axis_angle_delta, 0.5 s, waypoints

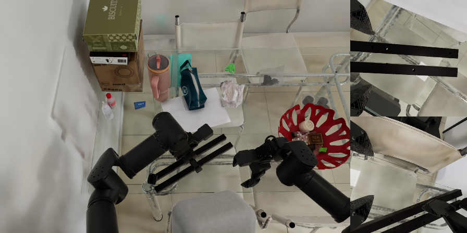R 363 -174 125, -12 39 -91, 95 30 0, 75. L 451 9 66, 11 -19 -97, -83 -56 2, 92. Camera 21 58 1300, 46 1 -89, 0 -100 -2

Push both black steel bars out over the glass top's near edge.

right position: -0.1 0.1 -0.1; rotation: 0.83 0.48 -0.29 0.3; gripper: 7.5
left position: 0.0 0.1 -4.5; rotation: 0.66 0.27 -0.70 4.3
